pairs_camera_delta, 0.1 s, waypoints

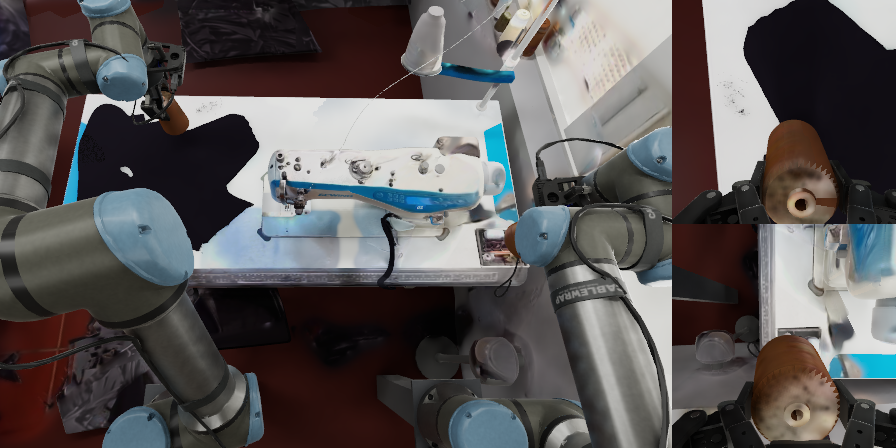R 412 11 779, -5 31 95, -3 -95 31, 71. L -412 -285 942, -5 31 95, 2 95 -31, 57. Camera 962, 5 -31 -95

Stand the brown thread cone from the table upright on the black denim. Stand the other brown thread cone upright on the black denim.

R: position x=-104 y=+29 z=-22 rotation rx=+0.1 ry=-1.0 rz=-3.0 grip=-32 | L: position x=-102 y=+14 z=-10 rotation rx=+0.0 ry=-0.1 rz=+0.0 grip=-31
